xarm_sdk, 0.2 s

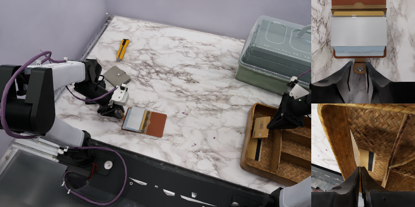R 287 -286 78, 5 37 -93, -7 -92 -38, 1. L 190 244 40, 5 -74 -67, -100 -7 0, 20. Camera -119 0 714, 49 16 -85, 30 -95 -1
right.set_servo_cartesian([286.7, -285.8, 77.7, -157.9, -1.3, -4.7])
right.set_gripper_position(14)
left.set_servo_cartesian([190.4, 243.7, 39.5, 179.6, -48.1, -85.6])
left.set_gripper_position(205)

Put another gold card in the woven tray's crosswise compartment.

right.set_servo_cartesian([276.6, -285.5, 69.0, -158.1, 1.2, -4.2])
right.set_gripper_position(0)
left.set_servo_cartesian([190.2, 243.7, 39.5, 179.4, -48.1, -85.3])
left.set_gripper_position(119)
